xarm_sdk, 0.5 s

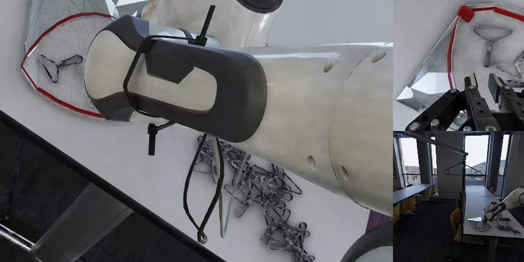R 741 -144 46, 34 -7 -94, -33 93 -18, 23. Camera 302 210 696, 38 -52 -76, -22 -85 47
arm.set_servo_cartesian([740.7, -144.1, 45.6, -168.9, 17.0, -157.2])
arm.set_gripper_position(219)

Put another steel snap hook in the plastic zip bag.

arm.set_servo_cartesian([688.0, -199.2, 77.5, -173.4, 13.7, -165.7])
arm.set_gripper_position(217)
